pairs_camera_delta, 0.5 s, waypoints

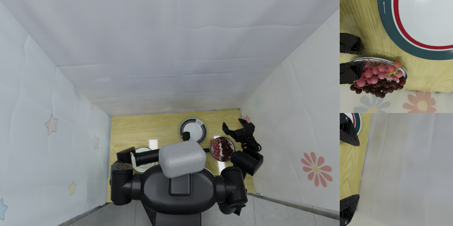R 378 43 1176, -19 -60 78, 97 -22 7, 92. L 269 267 1326, 80 9 60, 60 -31 -74, 10. Camera 1373, 1 -30 -95

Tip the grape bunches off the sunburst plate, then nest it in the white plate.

L: position x=+0 y=-1 z=+2 rotation rx=+0.0 ry=+0.1 rz=+0.2
